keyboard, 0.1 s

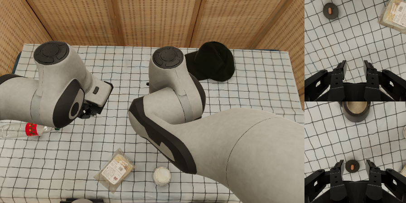R 35 700 257, 0 100 0, -28 0 -96, 43. L -203 664 246, 0 100 1, -35 1 -94, 35. Camera 870, 0 93 37, 100 0 0

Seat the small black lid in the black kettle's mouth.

R> a16 f20 w6 e1 x8 L> a15 r4 s4 x1
